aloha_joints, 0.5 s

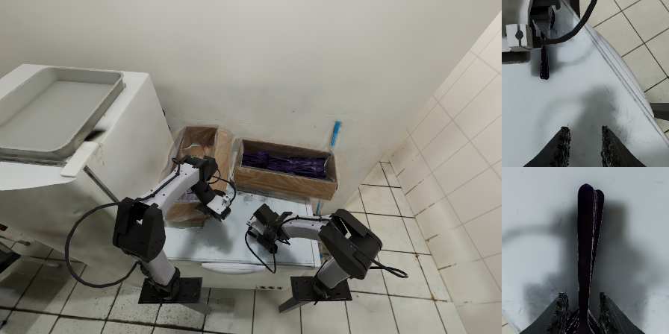R joints 44 91 36 -21 -4 -10, 188 -70 48, 12 21 -97, 81 -58 -3, 23. L joints -21 97 79 -82 31 110, 217 97 211, -34 -42 -84, -78 62 0, 23. Camera -116 12 940, 62 -3 -79, -1 -100 3
[-0.358, 1.700, 1.377, -1.430, 0.546, 1.924, 0.25, 0.774, 1.593, 0.637, -0.367, -0.076, -0.170, 0.25]

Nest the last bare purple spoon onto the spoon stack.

[-0.358, 1.700, 1.377, -1.430, 0.546, 1.924, 0.25, 0.765, 1.359, 0.808, -0.749, -0.070, -0.183, 0.54]
